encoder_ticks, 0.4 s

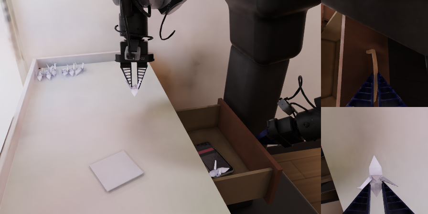R joints -48 -32 40 -102 -54 91 -107, 358 -50 77, 6 30 -95, 97 -24 -1, 22. L joints 51 30 -25 -91 -32 -31 133, 7 147 -70, 55 -57 -61, -74 0 -67, 9. Camera 478 771 516, -21 -82 -53, -97 24 0
1501,1683,2508,885,1433,3087,826,22,2634,2387,1765,1012,1684,1691,3560,9

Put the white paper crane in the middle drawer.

1505,1701,2583,814,1460,3077,894,20,2634,2387,1765,1012,1684,1691,3560,0
